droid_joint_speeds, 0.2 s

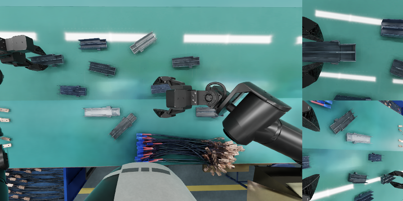R joints -30 -60 52 -137 -29 46 39, 290 -41 152, 0 67 -74, 100 1 0, 92. L joints -26 42 -11 -66 -39 -2 -87, 462 453 41, 2 -16 -99, -100 -9 0, 46. Camera 304 -24 725, -5 -2 -100, -1 -100 2

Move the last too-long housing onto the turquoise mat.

[0.00, 0.00, 0.00, 0.00, 0.00, 0.00, 0.00, 0.00, 0.66, 0.05, 0.55, -0.61, 0.16, -0.01, -0.16, 1.00]
